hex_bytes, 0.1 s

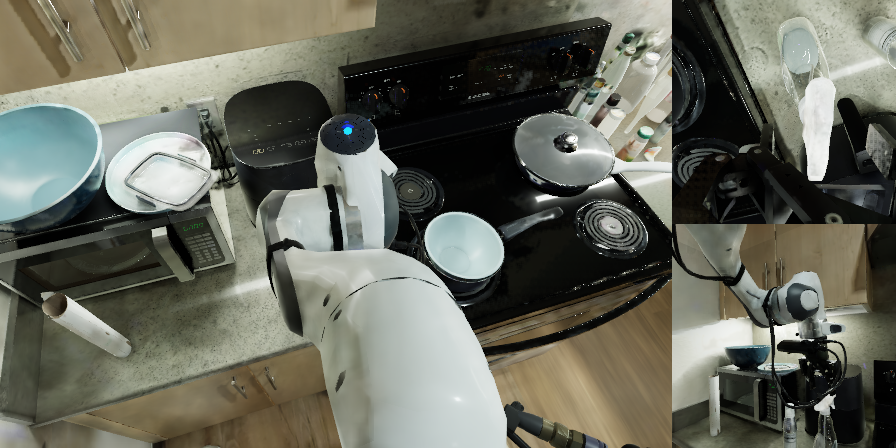R 16 710 436, 1 98 20, -100 0 5, 70. Camera 1007, 0 84 54, 100 0 0

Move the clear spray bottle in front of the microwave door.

7FF80585880080080034D
